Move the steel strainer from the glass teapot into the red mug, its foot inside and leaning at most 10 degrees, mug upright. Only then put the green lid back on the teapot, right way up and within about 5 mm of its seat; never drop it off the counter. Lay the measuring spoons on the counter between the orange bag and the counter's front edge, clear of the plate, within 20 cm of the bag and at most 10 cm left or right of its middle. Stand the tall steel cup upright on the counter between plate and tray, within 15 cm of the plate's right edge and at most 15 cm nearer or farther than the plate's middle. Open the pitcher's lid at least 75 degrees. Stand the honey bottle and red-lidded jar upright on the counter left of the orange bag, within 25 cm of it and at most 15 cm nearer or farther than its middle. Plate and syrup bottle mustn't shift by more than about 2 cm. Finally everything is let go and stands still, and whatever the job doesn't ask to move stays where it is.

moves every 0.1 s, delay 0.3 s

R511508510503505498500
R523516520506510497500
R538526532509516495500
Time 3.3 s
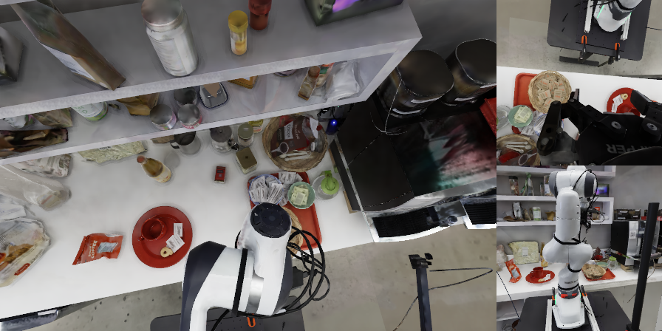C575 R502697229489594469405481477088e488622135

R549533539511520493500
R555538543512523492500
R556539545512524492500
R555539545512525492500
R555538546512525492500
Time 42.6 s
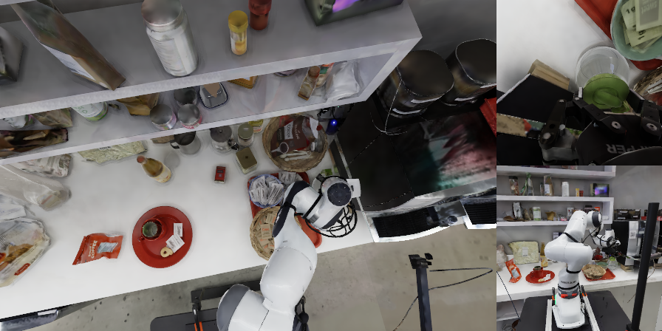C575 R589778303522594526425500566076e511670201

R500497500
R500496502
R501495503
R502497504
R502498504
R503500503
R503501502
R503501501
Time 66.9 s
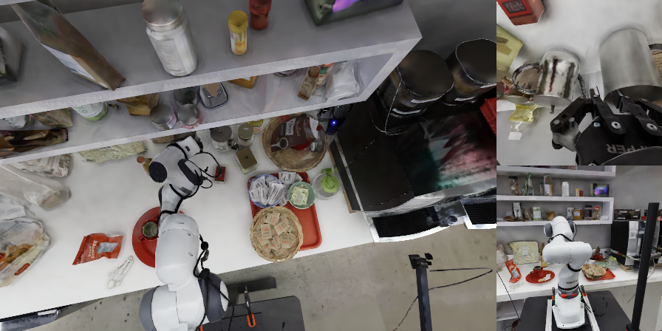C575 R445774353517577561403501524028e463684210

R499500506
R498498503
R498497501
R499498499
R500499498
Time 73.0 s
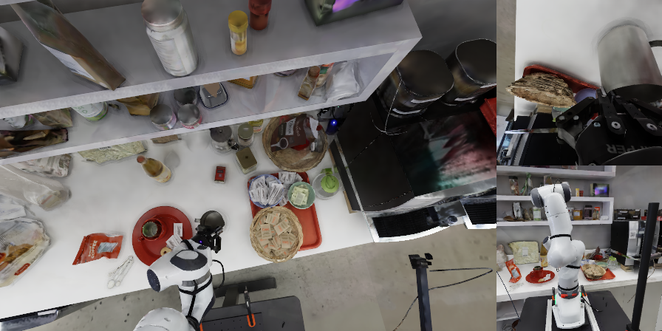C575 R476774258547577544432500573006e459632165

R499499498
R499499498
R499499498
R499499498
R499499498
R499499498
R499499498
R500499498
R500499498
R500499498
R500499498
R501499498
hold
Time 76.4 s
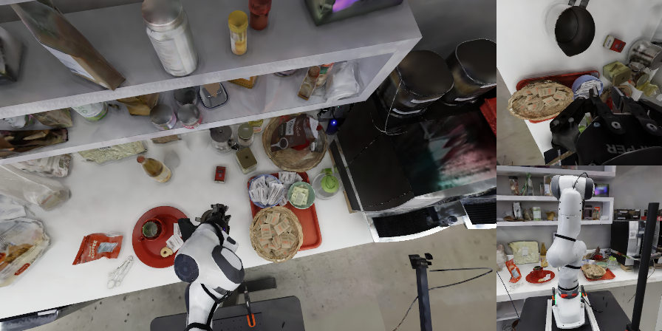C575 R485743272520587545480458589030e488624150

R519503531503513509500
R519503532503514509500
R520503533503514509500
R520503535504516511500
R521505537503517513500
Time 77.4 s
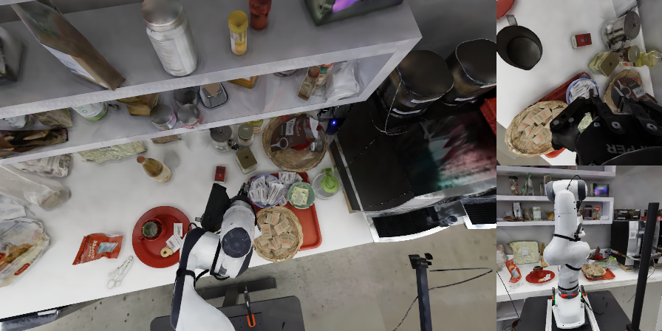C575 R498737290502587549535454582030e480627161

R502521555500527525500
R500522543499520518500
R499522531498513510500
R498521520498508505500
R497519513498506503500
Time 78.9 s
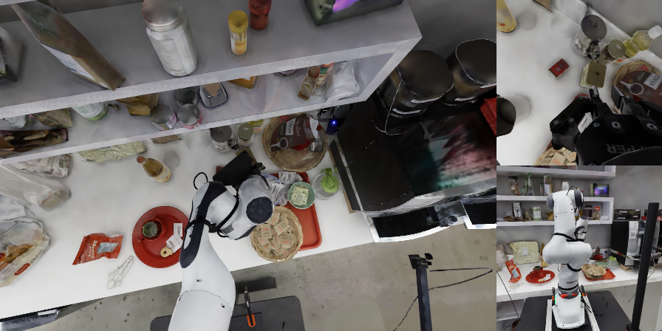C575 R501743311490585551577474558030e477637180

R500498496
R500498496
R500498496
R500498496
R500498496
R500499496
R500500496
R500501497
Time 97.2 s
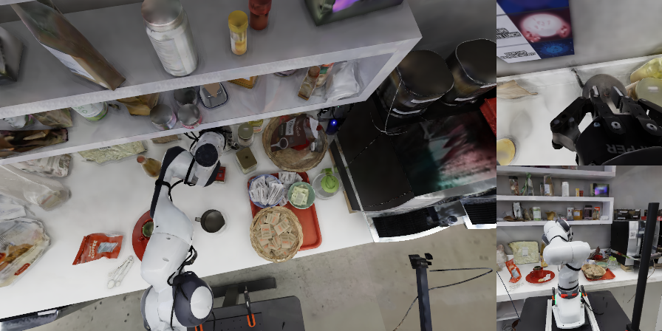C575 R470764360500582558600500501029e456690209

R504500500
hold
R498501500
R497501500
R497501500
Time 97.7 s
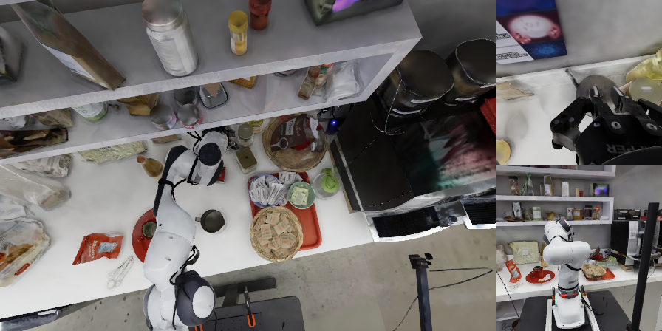C575 R474764360500582557600500500029e457690209

R498501500
hold
hold
hold
hold
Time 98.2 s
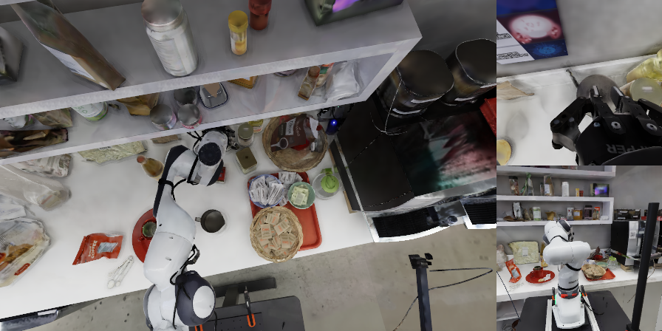C575 R473764360500582557600500500029e457690210

hold
R500502500
R499505500499500500500
R498507501
R497508501
R498507501
R499505501
R499502501
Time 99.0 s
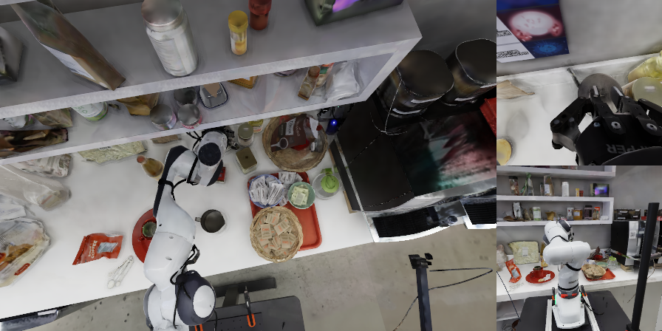C575 R472765360500582557600500500029e457691210

hold
hold
hold
hold
R501501500499500500472
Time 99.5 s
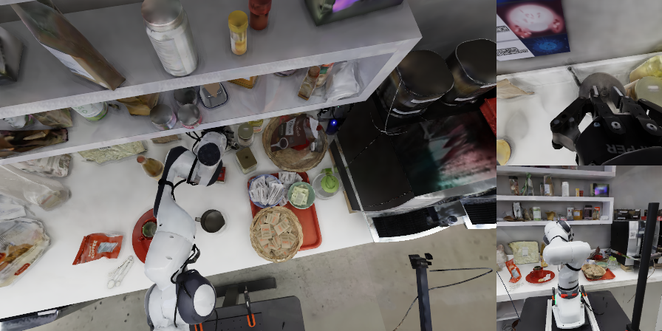C575 R472766360500582557600500501029e457692210

R501501500500500500472
R501500500500500500475
R500500500500500500484
R500498499502500503491
R500496498505500506491e494493497
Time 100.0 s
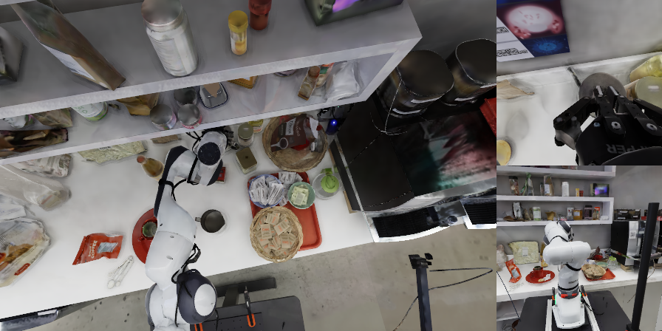C575 R472766360500583556600500500013e458692210

R501493497510500511491e497483496
R503490495513500516491
R505489492515500518491
R506488488515499520491
R506488485516499520491
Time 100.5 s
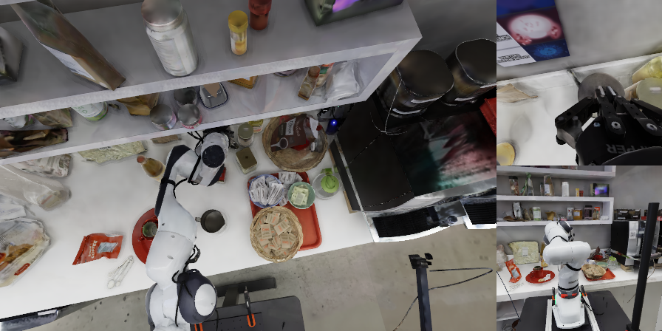C575 R472766361495579561600507500010e459692210

R505488484516500520491
R505489483516500519491
R504490482515500518491
R503490481515500518491
R503491481515500518491
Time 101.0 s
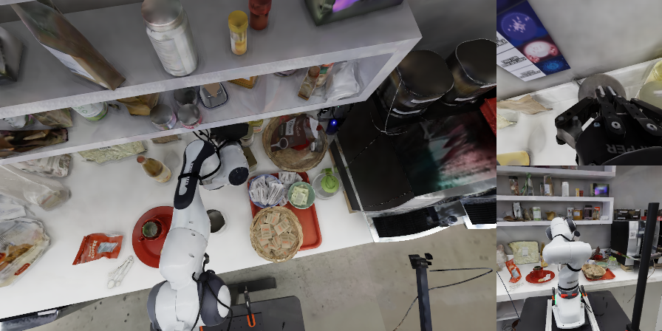C575 R475762362475561575594533504010e466684210

R503492480515500518491
R503493480515500518491
R503494480515501518491
R503495479515501517491
R503496479515502517491
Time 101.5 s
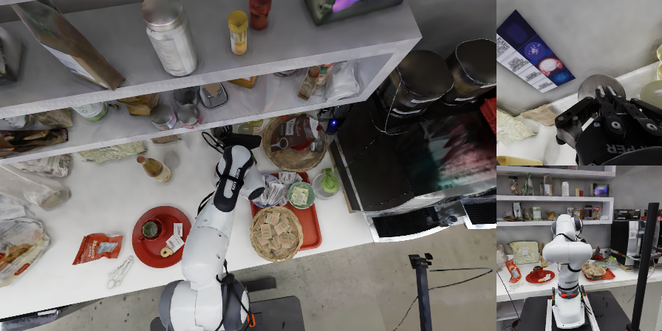C575 R478760360462536585583555514010e477679210

R503497479515502517491
R502498481514503516491
R502501484513503514491
R501503487510503511491
R499504489508503509491
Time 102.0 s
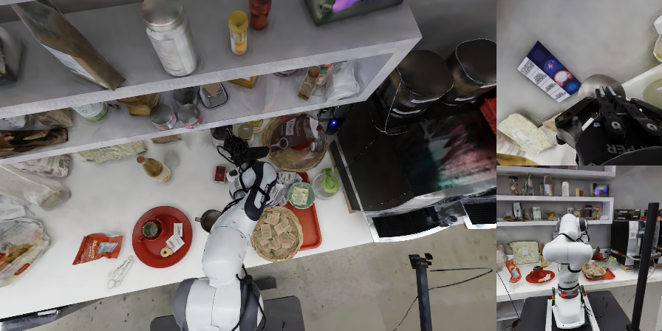C575 R481758356455508589566570527010e485679210

R498504491505503505491
R496504493503503502491
R495504494
R494504494500503499491
R495504494500503499491
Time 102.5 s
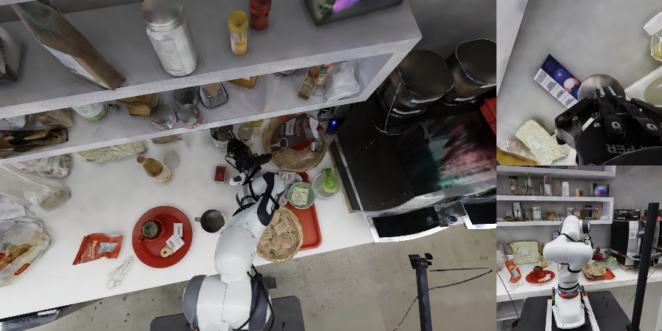C575 R483757354456491589555575535010e489682211

R495505494500503499491
R495505494
R496504494
R496503495
R497502495
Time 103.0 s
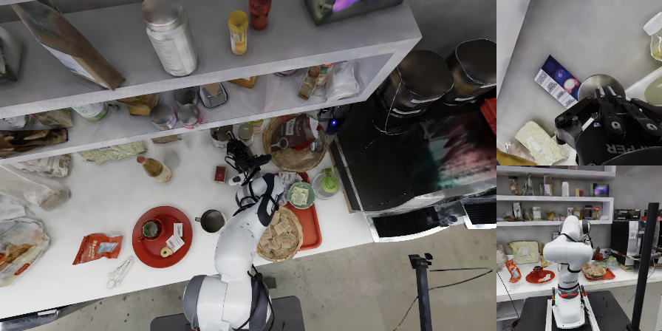C575 R483757354457489590555575535010e490682211

R497502496
R498502498
R499502499
hold
hold
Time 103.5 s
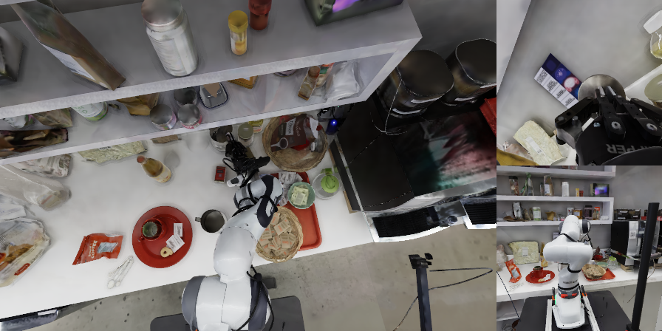C575 R482758352458490590556575535010e489681211

R501501501
R501501501
R501501501
R501501501
R501501501
R501501501
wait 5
R500501501500499500519
R500501501500499500519
R500501501500499500518
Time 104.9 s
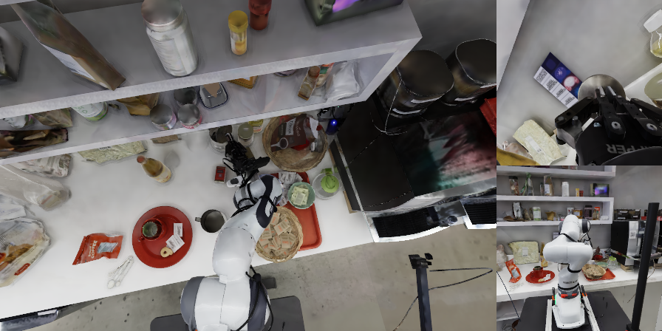C575 R481758352458491590557575534010e489680211

R499500501500499500509
R502498498497496499500
R506497494494493497500
R507496494488486493500
R506494494483481490500
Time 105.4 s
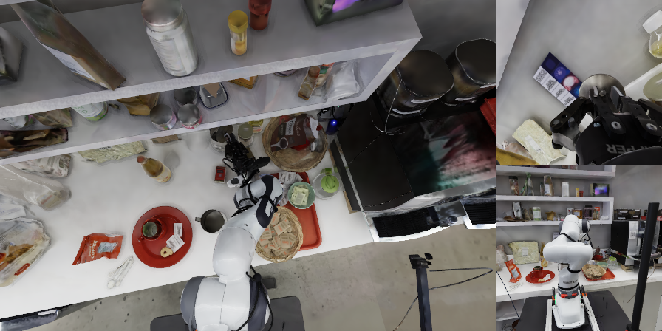C575 R482758352458491590557575534029e489680211

R503493497480478488500
R499493499479476487500
R494497501478476487500
R492503502478476486500
R492507503485483491500
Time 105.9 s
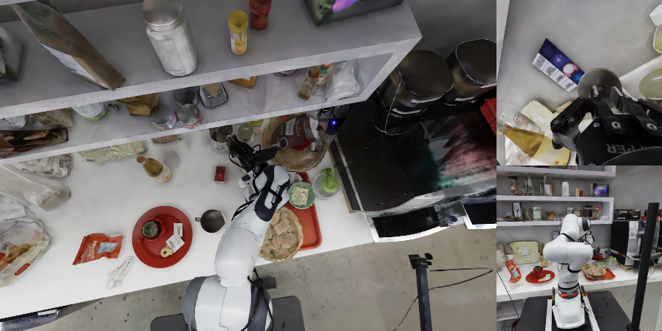C575 R484758350439512578558574534029e490679210

R492511503492489496500
R493515501496493500500
R495515499498495502500
R497510498499496502500
R498505498500497502500
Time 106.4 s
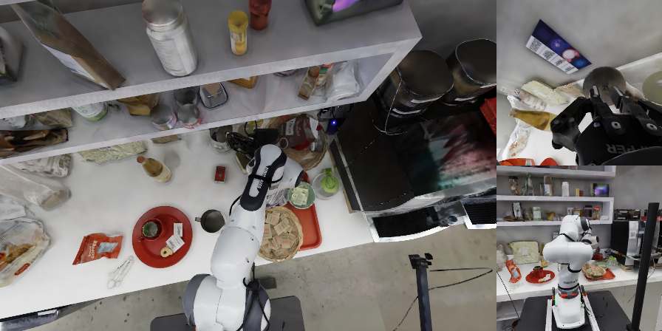C575 R483755350428537559562572530029e489681211

R499502499500498502500
hold
R501498500
R501498500
hold
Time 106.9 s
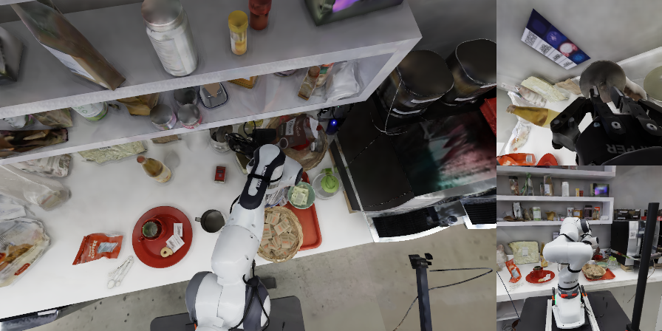C575 R482758350426538556561573531029e490685212

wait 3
R497500503
R495501506
R494502508
R493504510
R495504509
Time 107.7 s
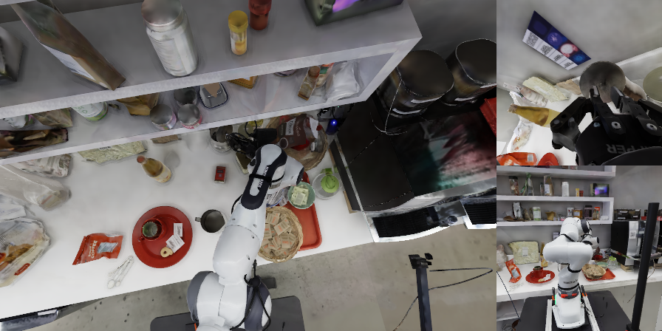C575 R482758350426537556560573532029e490686212

R497503507
R499502506
R500501505
R501501504
R502501504
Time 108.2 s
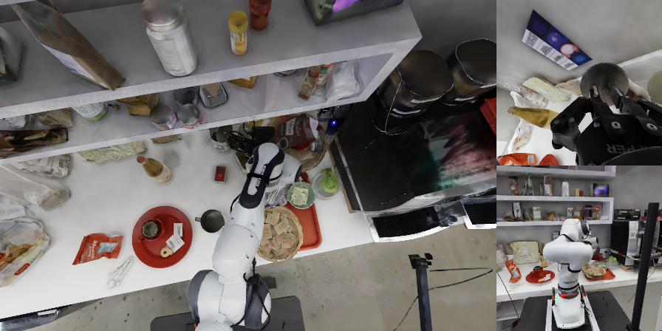C575 R480758352425536555559574532029e490688212

R502501503
R501501503
hold
hold
hold
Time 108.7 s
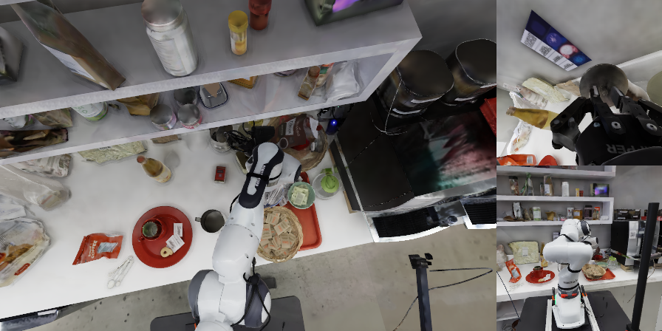C575 R480759352425537555560574532029e490689212

hold
hold
R500499500500500500472
R500499500500500500472
R500499500500500500475
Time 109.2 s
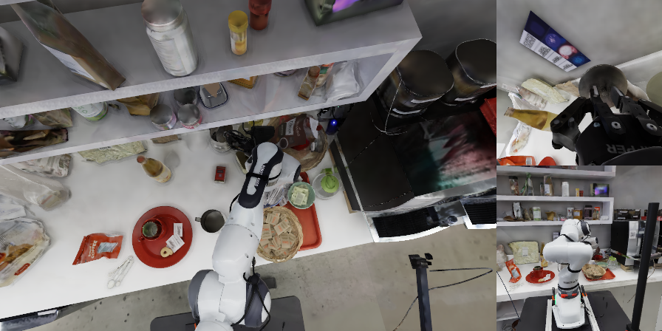C575 R480759353426537556560573532029e490689213

R500499500500500500484
R500499499503500503491
R501499498505500506491
R503499496510499512491
R505499494514499516491
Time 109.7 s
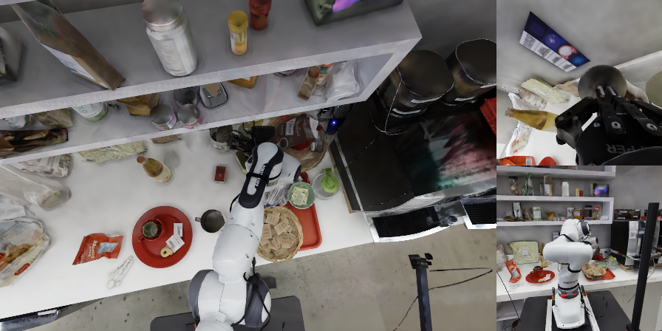C575 R481759353426537556560574531010e491690213

R507500491517499519491
R508500491518499520491
R507501492517499519491
R505501493515499517491
R503500495513499513491
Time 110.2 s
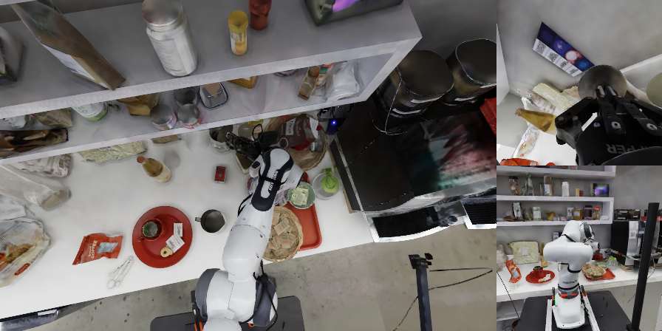C575 R482759352422519560548578539010e495693212

R501500497511499510491
R499499498508499506491
R497499499506499503491
R497498499504500501491
R496498500503500500491
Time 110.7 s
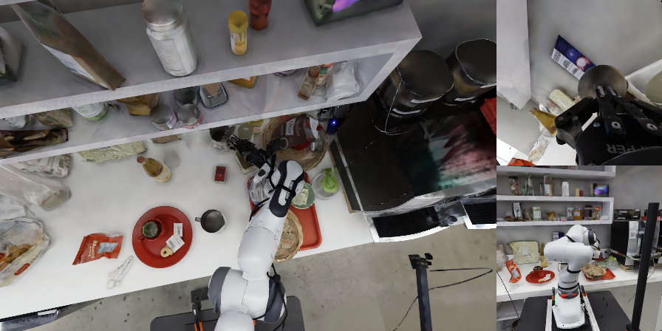C575 R485760350421495561533580550010e502703212

R497498499503500500491
R497498499
R497498499
R497498500
R497498500
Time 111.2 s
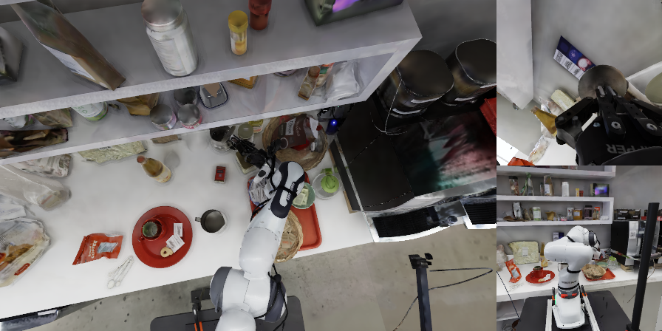C575 R485760350421492560532579553010e502705212

R498499500
hold
hold
hold
hold
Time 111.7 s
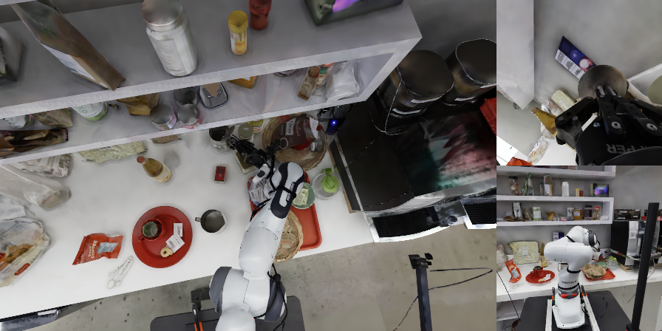C575 R484759350421491560532578554010e502705212

R500500499500499499519
R500500499500499499519
R512497490501500498518
R525496480501500496509
R530491474505501485500
R530484470509502476500
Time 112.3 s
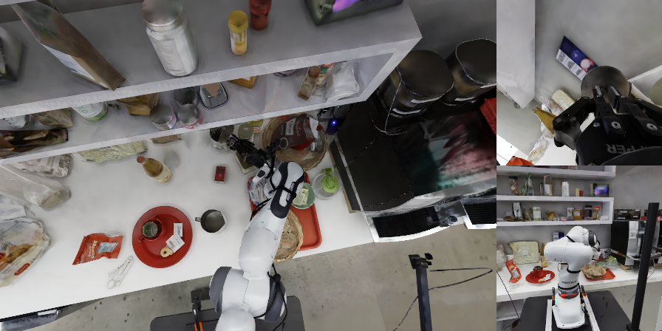C575 R484758350420490560532577555023e502705212

R522479470512503468500
R513476469513503465500
R506478469512503463500
R503482468512504462500
R503484466512504461500
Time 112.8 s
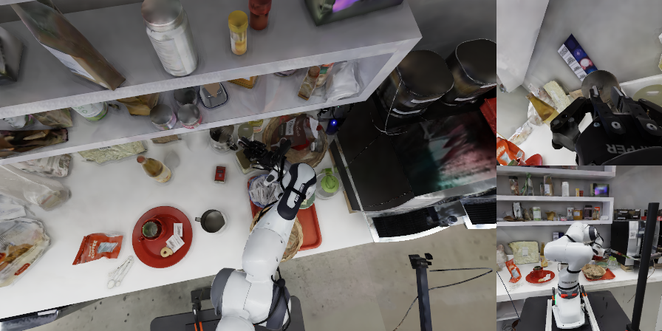C575 R495754345420500560548560564029e503694210

R504486464512504461500
R506486462512504462500
R506486461512503462500
R507483459512503462500
R507480458511503462500
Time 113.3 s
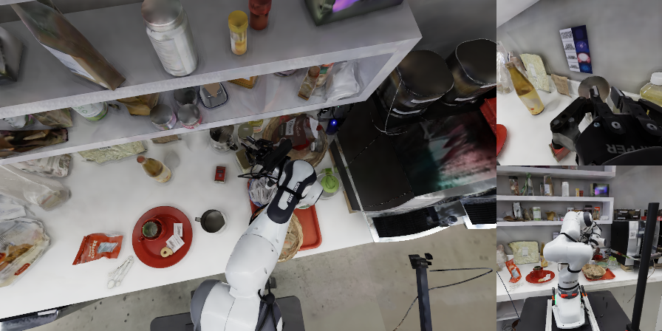C575 R499743340428522566570517570029e494670206

R507469454509503461500
R507460450507503461500
R506447445501504465500
R506437442496506471500
R505434442492506476500
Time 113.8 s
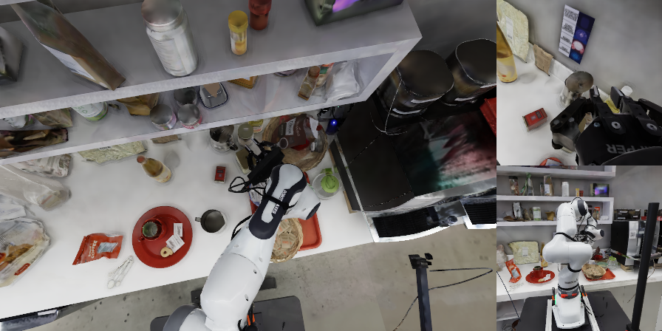C575 R504733334448540576570469564029e485651194

R504434444490507481500
R503442449490507485500
R502450454491506488500
R501460460492505490500
R501466464493505491500
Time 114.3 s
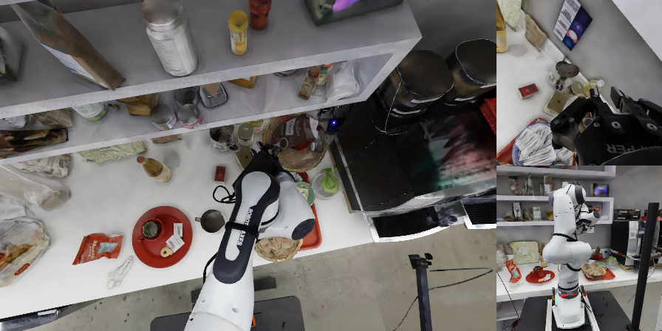C575 R509707321472558577559447561029e480633173

R499481473496504494500
R496492480498502497500
R494502486
R495506489
R495505491
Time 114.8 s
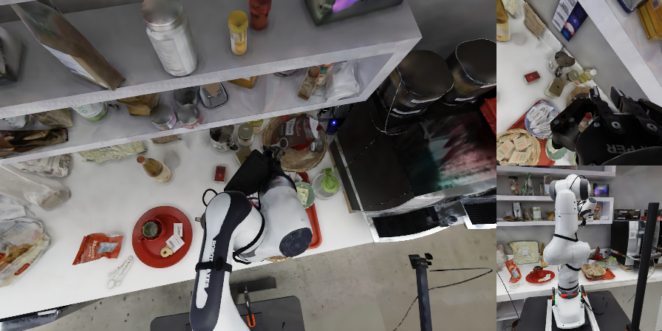C575 R511690311485566574557445561029e484626157

R495504492
R495502493
R496500495
R498498497
R500498499
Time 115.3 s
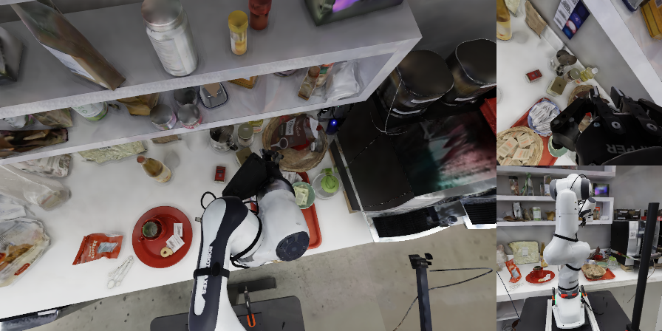C575 R511691309486567573557445561029e485625155

hold
hold
hold
hold
hold
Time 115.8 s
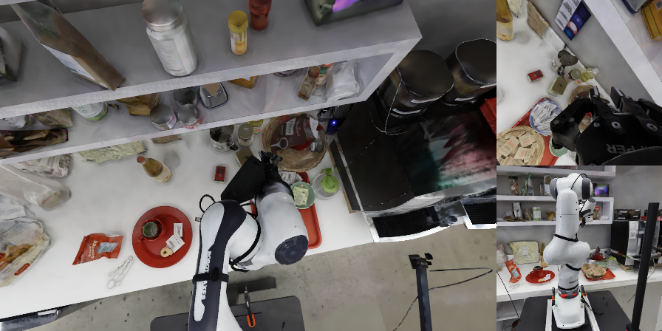C575 R510691308486567573557445561029e486625153

hold
hold
hold
hold
hold
R501501501
R501501501
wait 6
R501498502500499498500e499500502
R503494506501496493500e498501504
R506489512501492485500e497502508
R509484518502487476500e495503512
R512480524502482467500e495505517
R514477529502478460500e495507522
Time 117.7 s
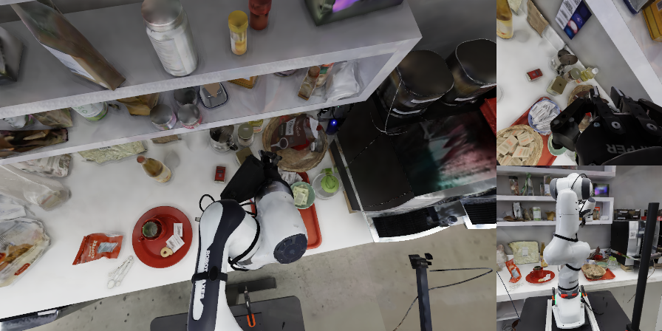C575 R510690309487567573554443562029e486625154

R517476534501474455500e497509526
R520476538501472451500e500511530
R523476541500471448500e503513533
R526476543499470447500e507515535
R529476543497470447500e511517535
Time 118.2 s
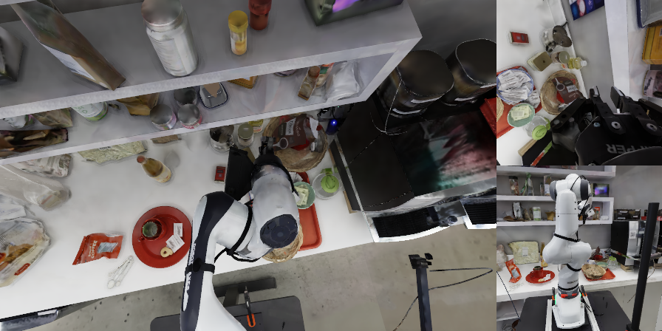C575 R514682317499569572508428569029e485627159

R531475542497471448500e516518534
R534474540496473451500e519518531
R535473536496475454500e521518528
R534472532497478458500e522517525
R532472527497481462500e521516520
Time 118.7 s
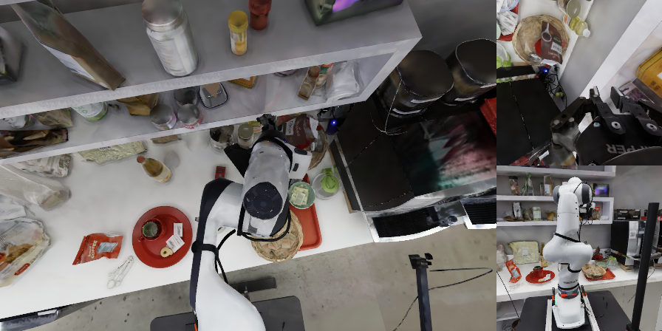C575 R524674330518566573440448561029e488631169

R528474522497484468500e519514517
R521477518498487474500e516512513
R513483514498490481500e511509510
R504488511499492488500e506506507
R497492508499494493500
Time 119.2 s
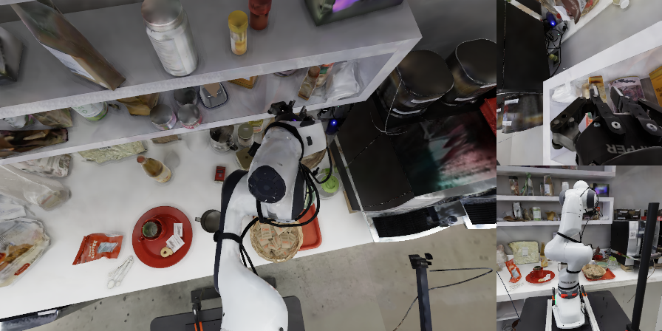C575 R538666338531558575412487546029e495636176

R493493507500495495500
R492494505500496496500
R493495504500496496500
R494495504500497496500
R494496504500497497500
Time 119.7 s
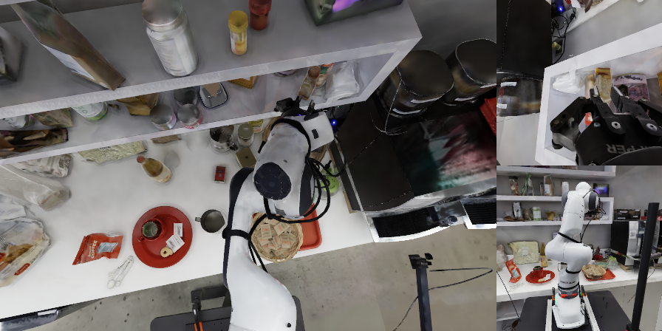C575 R541664340533555576409497542029e498638178

R496497503
R497499502
R498500501
hold
hold
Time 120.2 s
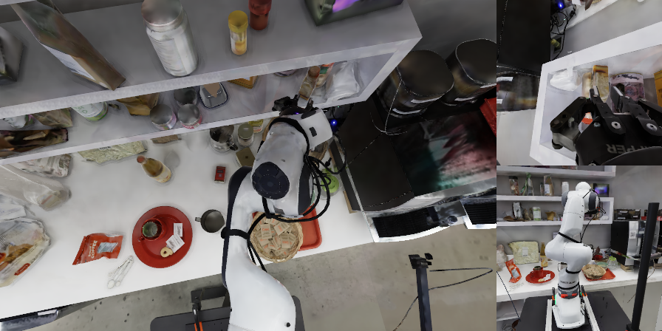C575 R540663341533554577408500539029e498638178

hold
hold
hold
R505503507500501500535
R508506515500501500535
R511509522500501500532
